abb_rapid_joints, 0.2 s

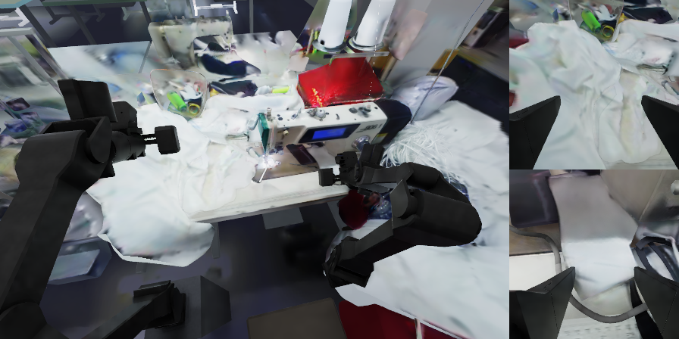R joints -32 91 34 4 -17 -21, 321 -373 18, 64 -6 -77, -9 -100 1, 59. L joints -1 71 73 -44 0 0, 354 224 276, 75 -1 -66, -2 -100 0, 86. Camera -33 17 624, 58 -11 -81, -19 -98 0
T_ROB_R: MoveAbsJ [-31.9,90.9,34.0,3.8,-16.7,-21.3], vmax, fine, tool0;
T_ROB_R: g_MoveTo 58.8;
T_ROB_L: MoveAbsJ [-1.1,70.7,73.5,-44.2,0.0,-0.1], vmax, fine, tool0;
T_ROB_L: g_MoveTo 86.0;

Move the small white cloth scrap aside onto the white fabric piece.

T_ROB_R: g_MoveTo 52.7;
